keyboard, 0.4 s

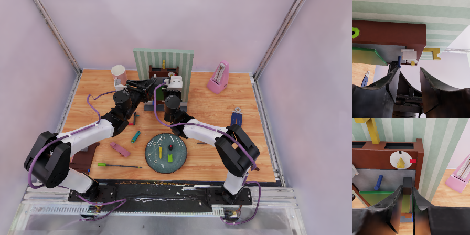R 2 662 558, 3 -5 100, 100 -1 -3, 14. L -86 624 538, 37 1 93, -3 -100 3, 36. Camera 917, 2 86 50, 100 -2 0

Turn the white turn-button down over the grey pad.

R> x14 L> x1
